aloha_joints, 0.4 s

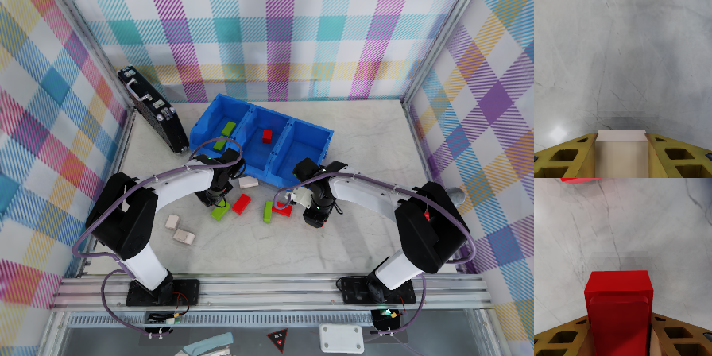R joints 37 93 56 -54 0 -23, 212 -148 45, 0 -1 -100, 87 -49 0, 31. L joints -33 100 61 -47 -22 -75, 293 189 45, 25 28 -93, 68 -73 -4, 30. Camera -109 -2 852, 50 1 -87, -1 -100 -1
[-0.579, 1.740, 1.067, -0.826, -0.383, -1.305, 0.32, 0.641, 1.618, 0.981, -0.934, 0.005, -0.409, 0.32]

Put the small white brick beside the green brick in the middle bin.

[-0.574, 1.775, 1.379, -1.032, -0.306, -1.044, 0.00, 0.637, 1.568, 0.999, -0.984, -0.003, -0.130, 0.00]
